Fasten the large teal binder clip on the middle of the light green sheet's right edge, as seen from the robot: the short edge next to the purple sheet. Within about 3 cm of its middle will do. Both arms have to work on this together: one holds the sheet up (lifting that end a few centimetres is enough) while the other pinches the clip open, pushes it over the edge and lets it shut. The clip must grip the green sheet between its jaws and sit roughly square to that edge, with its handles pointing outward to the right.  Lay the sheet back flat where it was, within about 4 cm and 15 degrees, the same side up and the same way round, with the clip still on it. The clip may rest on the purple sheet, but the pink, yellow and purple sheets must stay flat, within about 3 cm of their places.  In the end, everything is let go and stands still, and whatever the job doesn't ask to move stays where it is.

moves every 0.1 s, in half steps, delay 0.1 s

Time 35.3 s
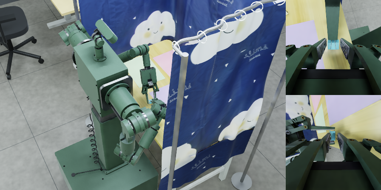C547 R515922626477557579516582445020e487911516 L515925629513589455404500473043e448894686

R500500500500500500481
R500500500500500500484
R500500500500500500484
R500500500500500500484
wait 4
L498488508
L496474514
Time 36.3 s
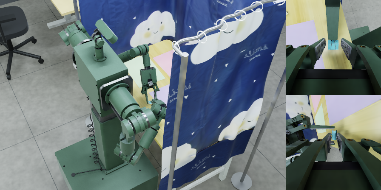C547 R515922626477557579516582445017e487911516 L515924630512589455404500473045e449893686

L497462517500500500494
L495458520501500498494
L496462519501500498482
L496468514500500500487e515486522
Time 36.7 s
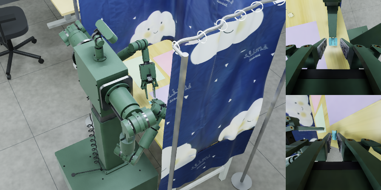C547 R515922626477557579516582445017e487911516 L513917633513589456404500473037e451891687

L500484507500498500493e509492521
L501498505
hold
hold
